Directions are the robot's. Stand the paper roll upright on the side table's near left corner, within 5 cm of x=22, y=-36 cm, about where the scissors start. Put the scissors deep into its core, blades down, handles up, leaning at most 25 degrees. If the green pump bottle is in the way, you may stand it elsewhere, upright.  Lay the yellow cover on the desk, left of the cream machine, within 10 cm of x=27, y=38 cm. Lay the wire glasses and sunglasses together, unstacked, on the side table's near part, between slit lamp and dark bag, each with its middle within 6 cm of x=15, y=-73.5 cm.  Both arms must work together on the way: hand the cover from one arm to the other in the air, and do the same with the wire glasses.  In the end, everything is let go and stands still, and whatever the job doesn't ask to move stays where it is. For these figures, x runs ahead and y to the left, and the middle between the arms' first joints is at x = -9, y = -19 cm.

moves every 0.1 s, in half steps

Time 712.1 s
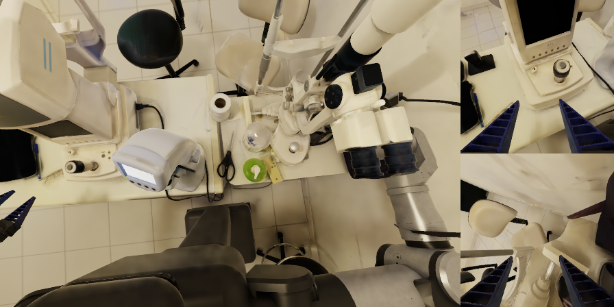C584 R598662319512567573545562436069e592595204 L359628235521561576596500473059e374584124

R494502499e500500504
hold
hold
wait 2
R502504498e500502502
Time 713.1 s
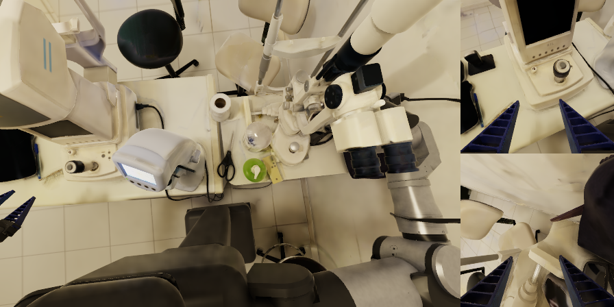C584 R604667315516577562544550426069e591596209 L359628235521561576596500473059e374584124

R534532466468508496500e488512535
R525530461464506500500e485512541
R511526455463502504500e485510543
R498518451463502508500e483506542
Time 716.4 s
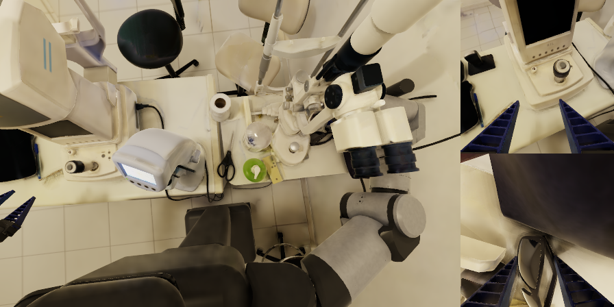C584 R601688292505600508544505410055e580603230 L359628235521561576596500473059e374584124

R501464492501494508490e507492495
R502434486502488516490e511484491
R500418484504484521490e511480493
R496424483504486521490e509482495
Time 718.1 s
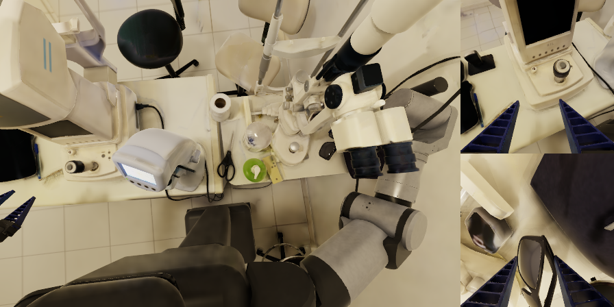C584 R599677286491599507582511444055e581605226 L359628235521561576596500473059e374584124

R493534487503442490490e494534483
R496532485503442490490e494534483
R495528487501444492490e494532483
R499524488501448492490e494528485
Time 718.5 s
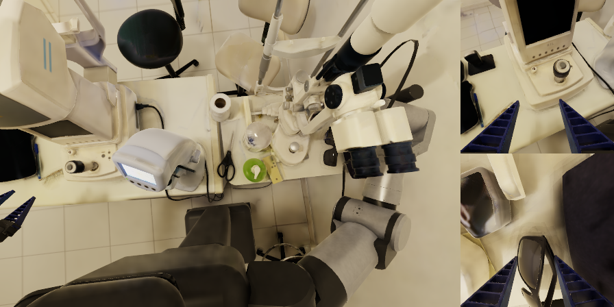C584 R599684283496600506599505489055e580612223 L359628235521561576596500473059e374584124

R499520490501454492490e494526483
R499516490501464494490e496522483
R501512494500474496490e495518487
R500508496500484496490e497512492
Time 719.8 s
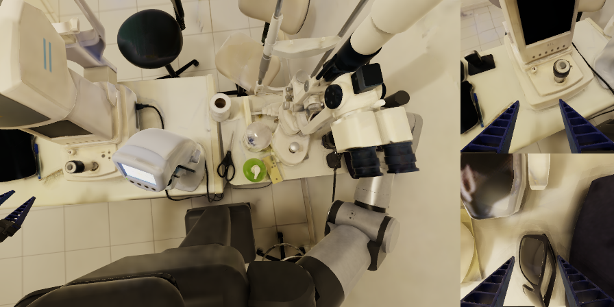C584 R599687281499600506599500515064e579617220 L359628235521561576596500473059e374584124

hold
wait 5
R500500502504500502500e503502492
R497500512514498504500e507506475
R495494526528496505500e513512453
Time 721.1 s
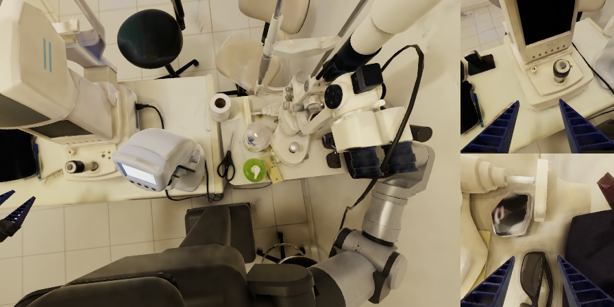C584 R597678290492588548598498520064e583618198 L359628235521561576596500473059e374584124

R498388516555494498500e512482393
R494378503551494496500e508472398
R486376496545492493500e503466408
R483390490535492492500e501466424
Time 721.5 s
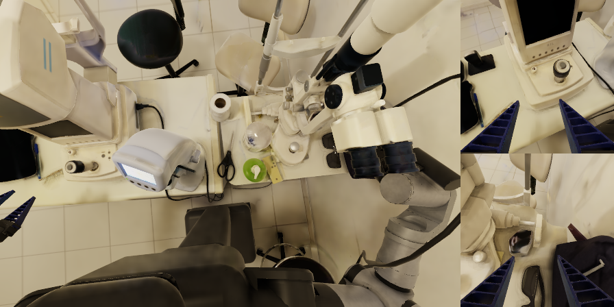C584 R595653291491566575597488523064e585614179 L359628235521561576596500473059e374584124

R481414492525494493500e498470443
R485448494515496496500e498480466
R492480497506498499500e500492486
R498494498
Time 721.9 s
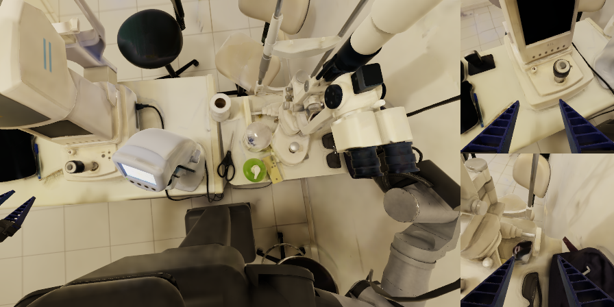C584 R593644290491559580596484523064e585610172 L359628235521561576596500473059e374584124

R498496500
R498496500
R496496500
R496496502
hold
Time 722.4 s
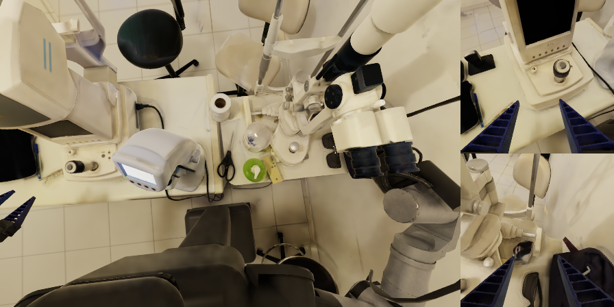C584 R593644290490559580596483524064e584610172 L359628235521561576596500473059e374584124

hold
R496504498e500498496
R485522490498500504500e497494488
R467548476495500509500e495488475
R450568460492502513500e492480463
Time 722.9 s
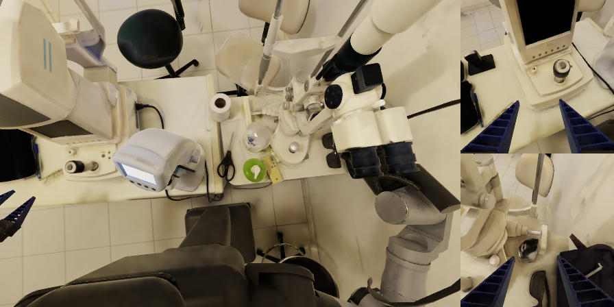C584 R589650287488559580597488523064e584608168 L359628235521561576596500473059e374584124

R436584442490504519500e489474452
R422592427487504525500e486466446
R412594409486508531500e483458442
R406586392488516537500e479450439
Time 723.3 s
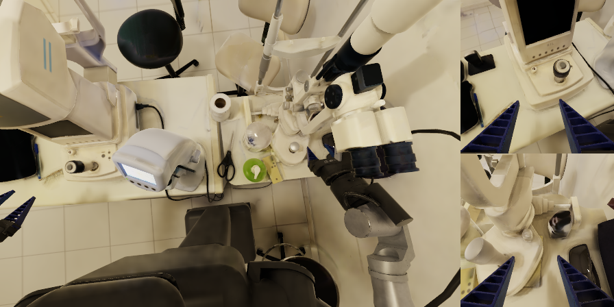C584 R573667272481561577598509517064e581600157 L359628235521561576596500473059e374584124

R403574380485522541500e473442438
R408556377485528543500e472436444
R415536379487534543500e470432450
R427520385487538543500e467430456
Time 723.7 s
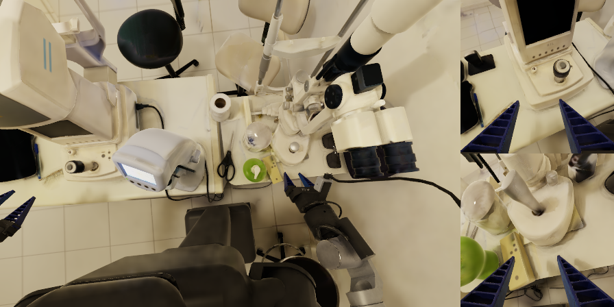C584 R555676248480561576592539493064e575587146 L359628235521561576596500473059e374584124

R441504397487542539500e466432464
R456494408488544533500e465436470
R470488426491542527500e468442478
R481488441494536521500e474452485
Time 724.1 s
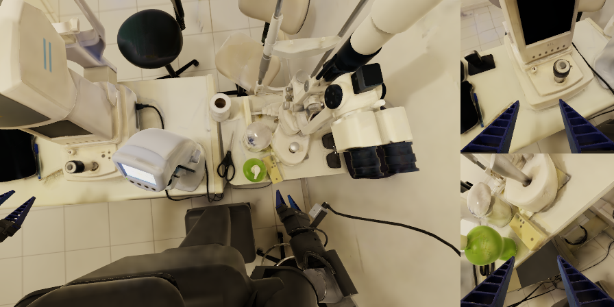C584 R548675231490563577574557463064e569574141 L359628235521561576596500473059e374584124

R489488456494528515500e477464489
R495492473495516507500e487478494
R497498490498506502500e494492497
R496500498
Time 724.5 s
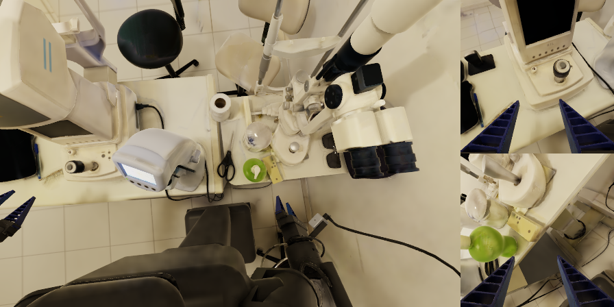C584 R547674227495565576567559455064e566570139 L359628235521561576596500473059e374584124

hold
hold
hold
R494500501e502504500
R483504508504494502500e506514501
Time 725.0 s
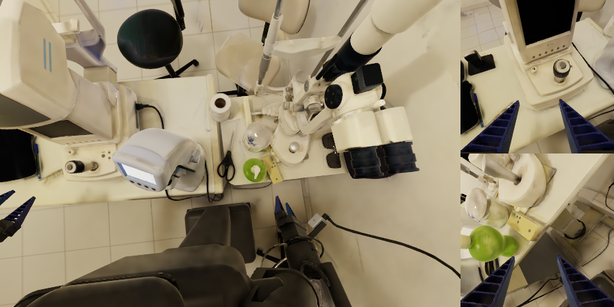C584 R546674227494564577567560456064e566571139 L359628235521561576596500473059e374584124

R466506518508488503500e508530501
R453512521510482501500e512544501
R435512527512476501500e513556506
R420514531516470500500e515568510
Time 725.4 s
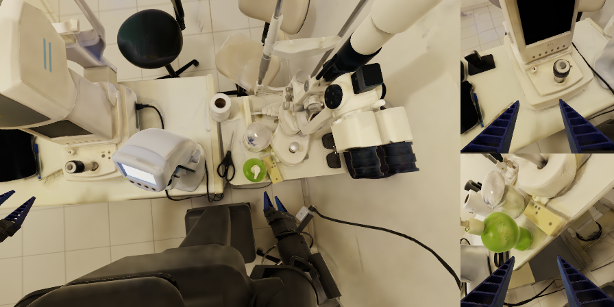C584 R536675231484559579571563468064e568579140 L359628235521561576596500473059e374584124

R403512535520466500500e517578514
R391512534520462498500e516586522
R379508532525456497500e514590532
R370502527529452497500e513592542
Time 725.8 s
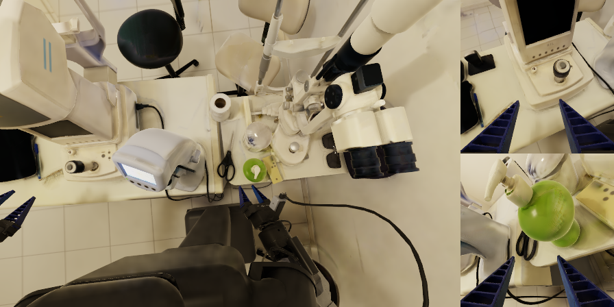C584 R514677239461546580577564501064e572596144 L359628235521561576596500473059e374584124

R363502520529450495500e512594552
R362498512531450492500e509592559
R361494504535448490500e506586569
R366496493538448488500e503580577
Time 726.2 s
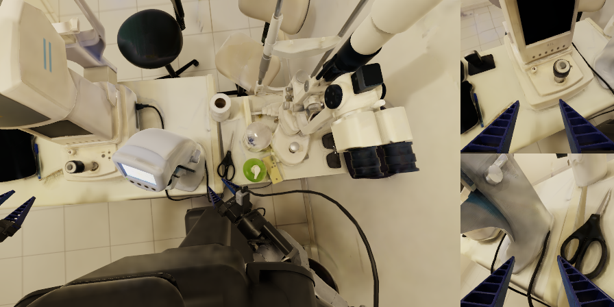C584 R481675241432529568571551549064e574616158 L359628235521561576596500473059e374584124

R375496484540448486500e499572580
R386498477540448484500e495562582
R398502474540452483500e493554582
R413506472540456484500e489544577
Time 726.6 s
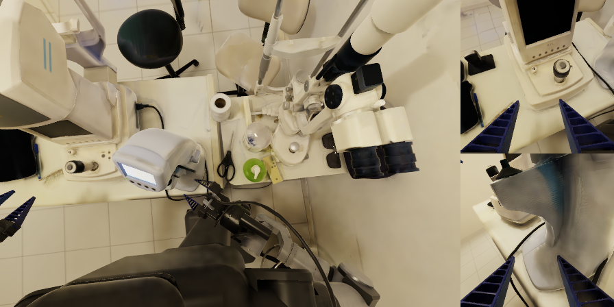C584 R461675237415521549553526581064e573628174 L359628235521561576596500473059e374584124

R427508471538460486500e490534573
R441510473536466484500e488526565
R454510477532472486500e488520555
R466510482525476489500e492512549
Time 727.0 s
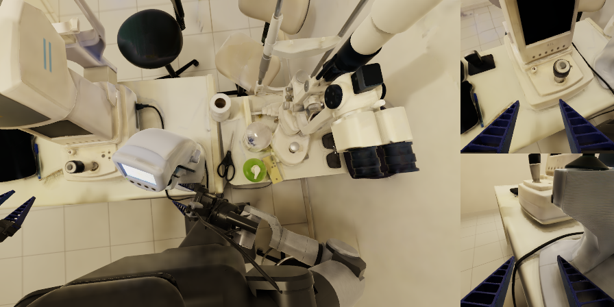C584 R447676231407520530530495595064e571634188 L359628235521561576596500473059e374584124

R477512487519482492500e495508542
R489508493511490495500e497504524
R496506498e499502510
hold
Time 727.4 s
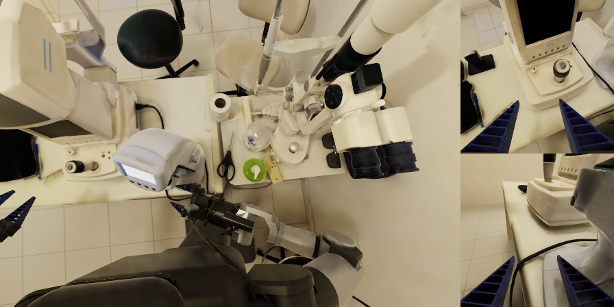C584 R444677230405520526524488596064e570635192 L359628235521561576596500473059e374584124

hold
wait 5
L498502500e500502500
L494504501498496496500e496506504
L486510502497492492500e491514507
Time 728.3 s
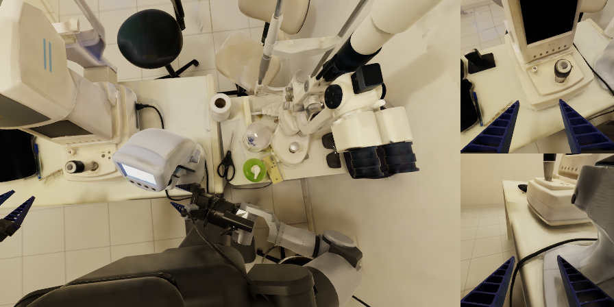C584 R444678230406521525523488596064e570635193 L358629235521561576597498475059e373585125

L477514505495488487500e487520511
L473520507496486483500e484526514
L469526508494484479500e482532518
L463532510491478477500e477536524
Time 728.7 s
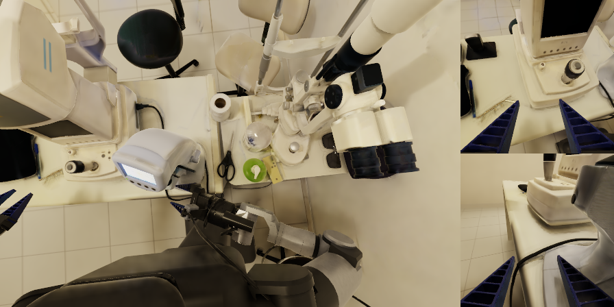C584 R444678230406521525523488596064e570635193 L352634237520562576598484488059e370591128

L460536514489476475500e477538528
L462544516487476470500e474540533
L460550516486474468500e473542539
L462554518484470466500e473542543
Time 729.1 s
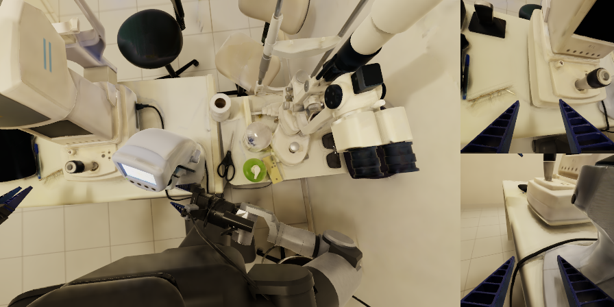C584 R444678230406521525523488596064e570635193 L344643239519565573592462510059e364599135

L463558520480468465500e472540547
L465562520478468465500e471538555
L467564522476468467500e473536559
L469566523474466467500e475532563
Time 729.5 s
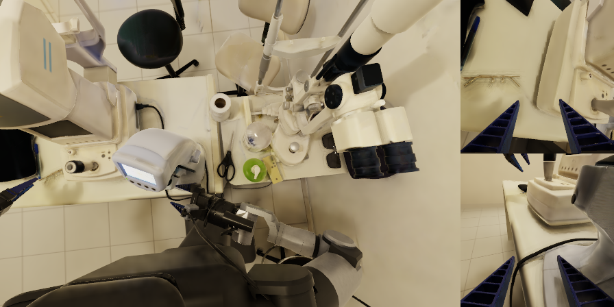C584 R444678230406521525523488596064e570635193 L337655242519572567576446536059e360606145

L473564521472464467500e476528566
L476562517469464470500e478522568
L476556517467464472500e480516570
L478552516467462474500e482512572
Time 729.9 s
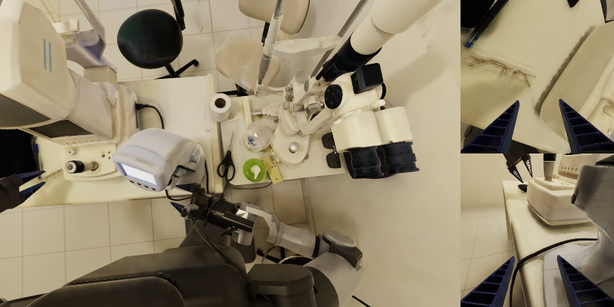C584 R444678230406521525523488596064e570635193 L331670246520583552544445571059e355611160

L478546514466460478500e484508569
L479540510464460480500e486502569
L477530505466462484500e488498567
L478524501467462488500e491494561
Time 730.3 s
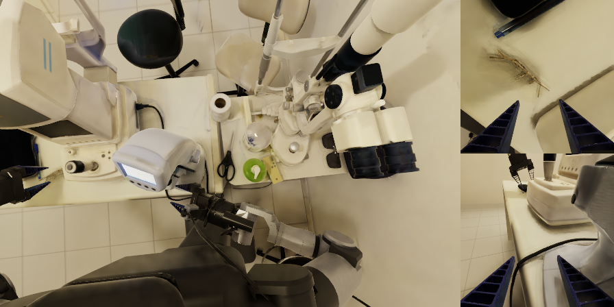C584 R444678230406521525523488596064e570635193 L327678247519592535512462592059e352611174

L478518499469462490500e493490558
L476512497471462493500e494488554
L477506493472464495500e496486550
L479500492474466497500e497486544
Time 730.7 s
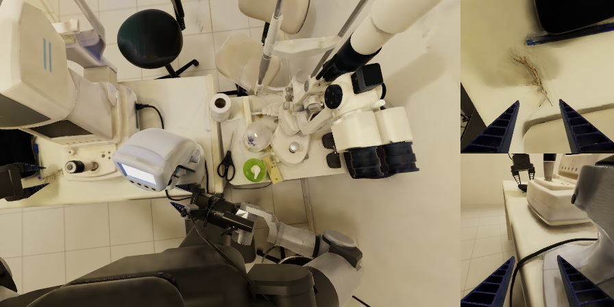C584 R444678230406521525523488596064e570635193 L322680246516597519484483597059e351609184

L481496492476468499500e497486540
L483494492480472500500e498486534
L487492490484476500500e499486528
L489492491488482501500e500490520
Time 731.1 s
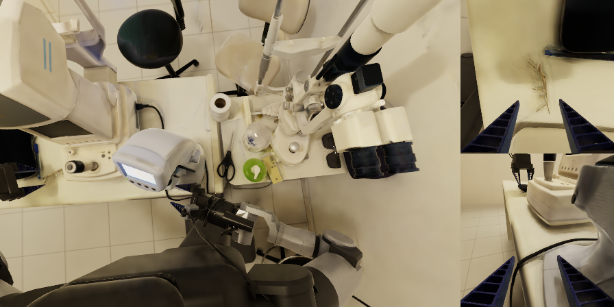C584 R444678230406521525523488596064e570635193 L319679244514599509465496594059e351607190

L491494495490488501500e500492518
L494496497494492499500e501492512
Le500496504
hold
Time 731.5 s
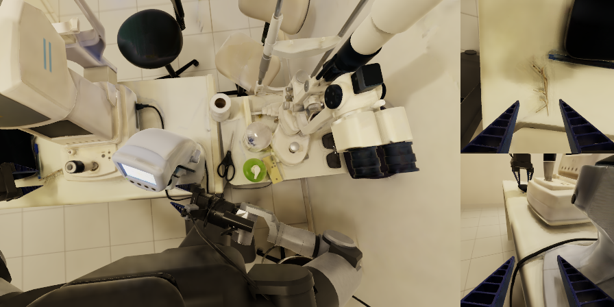C584 R444678230406521525523488596064e570635193 L318679243513599506460500592059e351606193

hold
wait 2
L502526500500498500500e504512500
L506572501500494500500e514532504
L512586497500494500500e515538506
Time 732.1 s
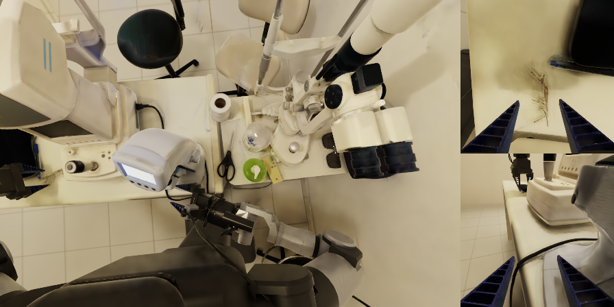C584 R444678230406521525523488596063e570635193 L318687243513599506458500591059e352609193

L508546497e508520501
L500510496
hold
hold
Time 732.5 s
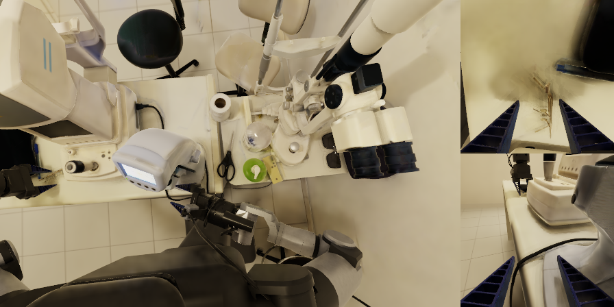C584 R444678230406521525523488596063e570635193 L319691243513599506457500590059e353611193

hold
hold
L498500500500500500460
L498500502500500500460
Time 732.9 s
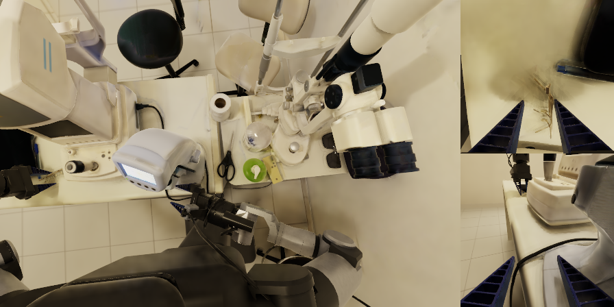C584 R444678230406521525523488596063e570635193 L319691243513599506457500590039e353611193

L500500502500500500460
L500500500500500500469
L500500500500500500469
L500502498500500500469
hold
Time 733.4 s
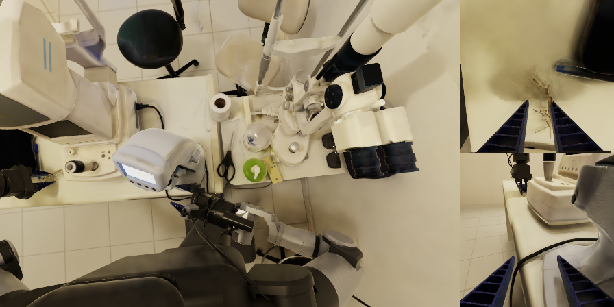C584 R444678230406521525523488596063e570635193 L319691243513599506457500590032e353611193

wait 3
L498498498e498500496
L497490494502500500490e496498483
L494480485506500501490e492496461
L493468477510502503490e489494442
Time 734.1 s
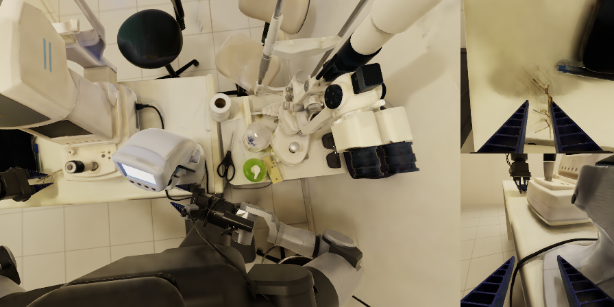C584 R444678230406521525523488596063e570635193 L318688241513599509457497590032e352610188

L495456471509506505490e488488428
L500444468509508505490e489478424
L510436465507512507490e491470422
L523434460505516507490e495462421
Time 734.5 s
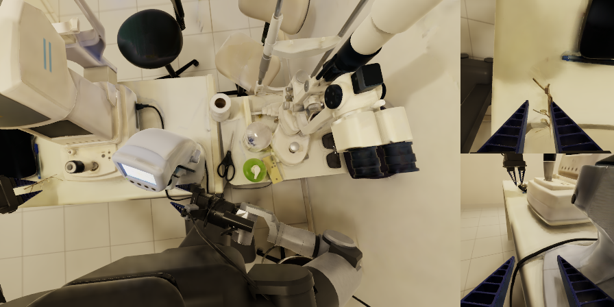C584 R444678230406521525523488596063e570635193 L319678235510598515461490592032e350606174

L537434460503520506490e496454427
L547438461499522506490e499450436
L557446462495524506490e502448448
L558458464494522503490e503452460
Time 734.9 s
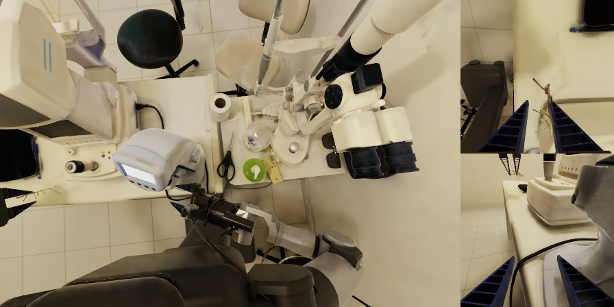C584 R444678230406521525523488596063e570635193 L328665228509599514476488596032e350596160

L556468468492520501490e503458470
L545478475492516501490e502468480
L528488483496510500490e501480488
L513496491e501492494
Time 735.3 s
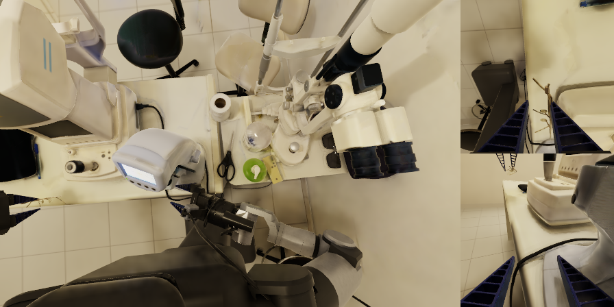C584 R444678230406521525523488596063e570635193 L338660222510599509487493599032e350590156

hold
hold
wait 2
L516504504e500504500
L559512511501500492490e502520498
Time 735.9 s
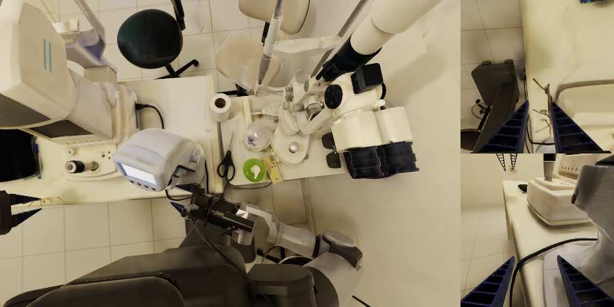C584 R444678230406521525523488596063e570635193 L341661223511599509487492599032e351591155

L613522519500500482490e506542499
L658522524501502474490e510558503
L687514524503506472490e513566506
L695502517503508472490e515568510
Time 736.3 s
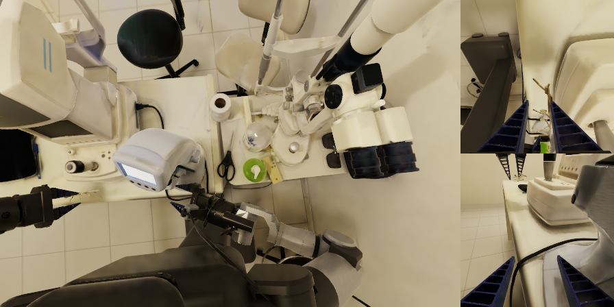C584 R444678230406521525523488596063e570635193 L374664227529595510485494599032e353602156

L680490507503510474490e516562516
L645484499504512480490e514550516
L589488496503508488490e509532511
L537496496e504514504
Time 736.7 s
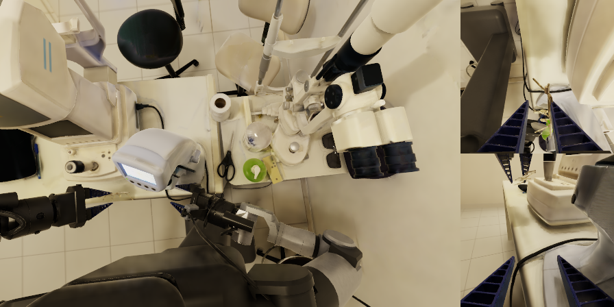C584 R444678230406521525523488596063e570635193 L399662228541591510489494599032e355611158

L508500499
hold
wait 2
L502502500e499502506
L510506503498502502490e499504512
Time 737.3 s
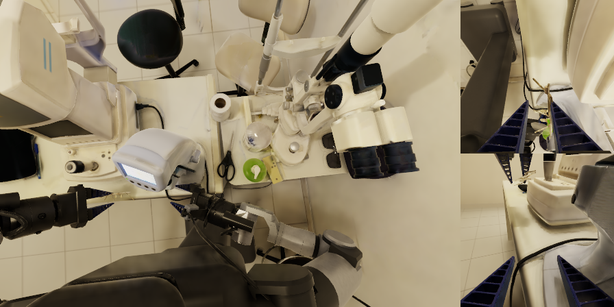C584 R444678230406521525523488596063e570635193 L400662228541591510489494599032e355611159

L521510506498506502490e495508524
L533514508498508502490e496512534
L541518511498510504490e495514544
L547518511497512506490e496514554
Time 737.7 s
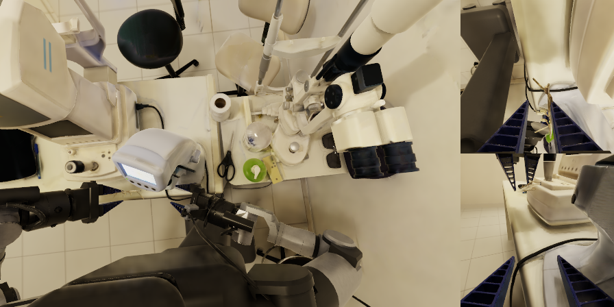C584 R444678230406521525523488596063e570635193 L407666230539592506495496600032e354614166

L551520512497512508490e495514560
L551520510499514510490e496512566
L551520508501516512490e498506568
L548520506500516514490e500502572
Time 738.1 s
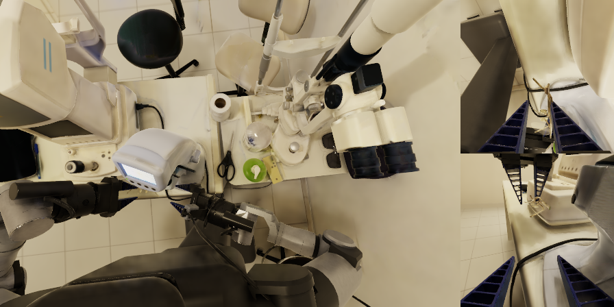C584 R444678230406521525523488596063e570635193 L417670232532595502503497600032e354616180

L544518505502516514490e502498573
L536518504504516517490e504492571
L528516503506516519490e504488569
L522514505508514519490e507484563
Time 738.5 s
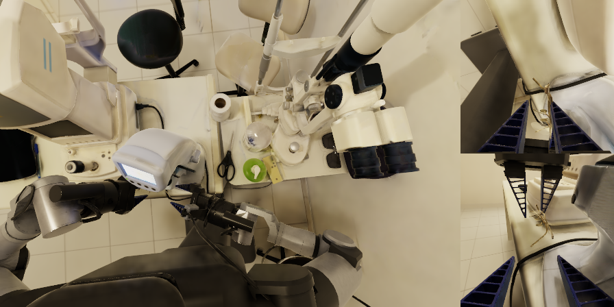C584 R444678230406521525523488596063e570635193 L424674233520598503514494599032e355614195

L514512504508512517490e505480557
L506510503508510517490e506478549
L502508502508508515490e507478545
L500508502509508513490e506478537
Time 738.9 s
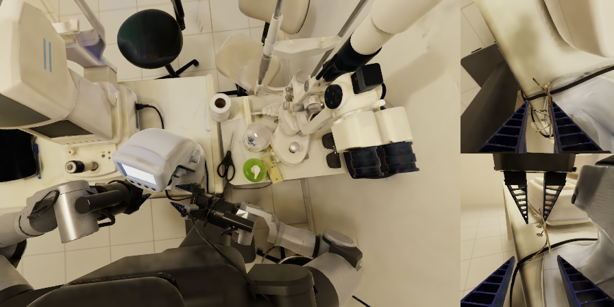C584 R444678230406521525523488596063e570635193 L425676234510599507520491598032e356611204

L498506504507506511490e505482529
L498502504505504507490e504486521
L496502504504502504490e501490510
Le501496506
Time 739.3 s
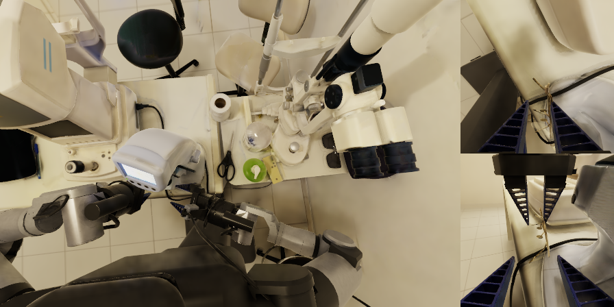C584 R444678230406521525523488596063e570635193 L425677235505599511523488597032e357608209

hold
hold
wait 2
R494500501e496504500
R479502506499500494500e484514502
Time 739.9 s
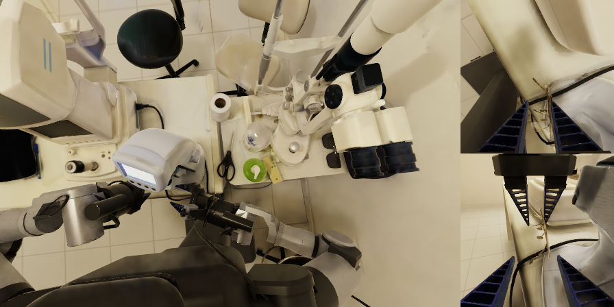C584 R443678230406522525523488597063e569636193 L425677235504599511523488597032e357608209

R465506510497500488500e469524505
R458496515497500490500e461528506
R464494514497500490500e463526506
R477494511499502494500e475516505
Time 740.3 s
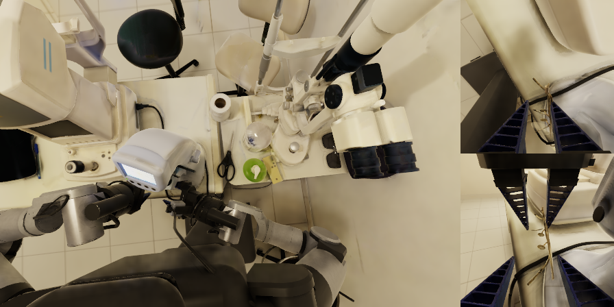C584 R436679233408531525522489597063e563640193 L425677235504599511523488597032e357608209

R489494507e490506503
hold
hold
hold
hold
